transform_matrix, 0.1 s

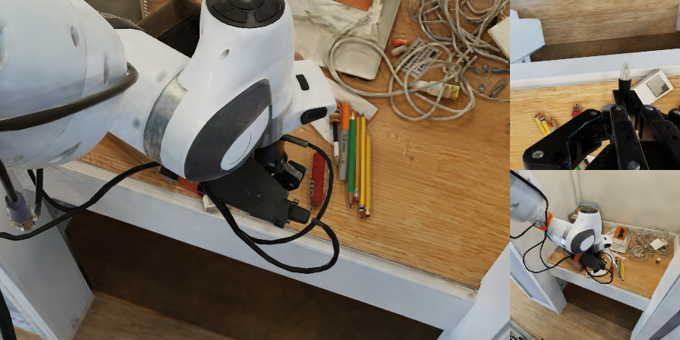R 481 -85 142, 2 -1 -100, 1 100 -1, 10. Camera 85 -266 930, 46 21 -86, 41 -91 0
matrix: -1.000 0.012 0.021 0.481 0.012 1.000 -0.009 -0.085 -0.021 -0.008 -1.000 0.142; gripper: 0.010

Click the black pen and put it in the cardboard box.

matrix: -0.998 0.056 -0.005 0.493 0.056 0.998 -0.001 -0.057 0.005 -0.002 -1.000 0.163; gripper: 0.000
